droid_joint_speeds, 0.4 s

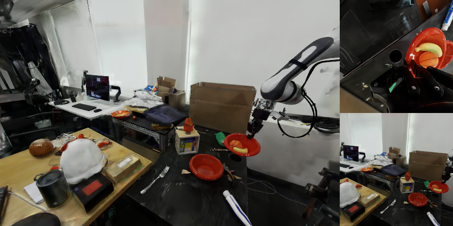R joints -59 38 26 -124 -3 154 -23, 479 -237 181, 6 25 -97, 21 94 26, 16. Camera 323 524 565, 70 -62 -36, -66 -75 1

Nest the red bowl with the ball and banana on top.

[0.09, 0.06, 0.01, 0.03, 0.04, 0.03, 0.05, 1.00]
